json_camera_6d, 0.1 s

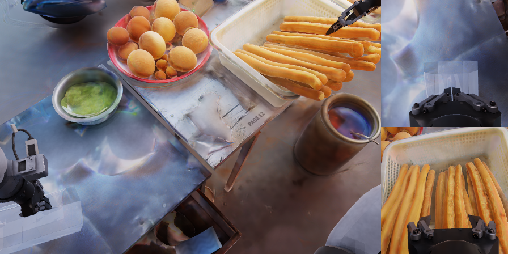R 402 -272 799, -30 26 92, 79 -47 40, 76. L -364 208 748, 3 50 87, 31 82 -48, 3. Camera 856, 0 -50 -86
{"right": {"position": [0.402, -0.272, 0.799], "rotation": [-0.539, -0.840, 0.064, 0.786, -0.474, 0.398], "gripper": 0.076}, "left": {"position": [-0.364, 0.208, 0.748], "rotation": [0.951, -0.279, 0.131, 0.307, 0.820, -0.483], "gripper": 0.003}}

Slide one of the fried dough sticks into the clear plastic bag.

{"right": {"position": [0.410, -0.274, 0.802], "rotation": [-0.528, -0.846, 0.077, 0.796, -0.461, 0.391], "gripper": 0.076}, "left": {"position": [-0.364, 0.208, 0.748], "rotation": [0.951, -0.279, 0.131, 0.307, 0.820, -0.483], "gripper": 0.000}}
